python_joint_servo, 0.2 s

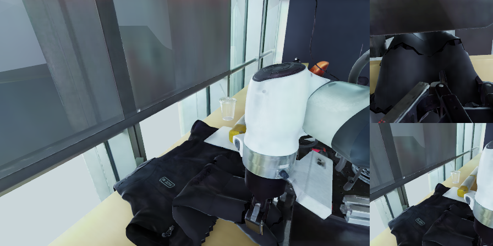R joints 27 26 6 -140 -12 165 45, 386 271 51, 0 0 -100, 2 100 0, 36. Camera 341 578 444, 54 -73 -41, -82 -56 -9
arm.servo_j([0.474, 0.454, 0.102, -2.439, -0.214, 2.887, 0.790])
arm.gripper.move(0.036)

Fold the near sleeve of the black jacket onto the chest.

arm.servo_j([0.453, 0.424, 0.115, -2.463, -0.204, 2.888, 0.751])
arm.gripper.move(0.000)
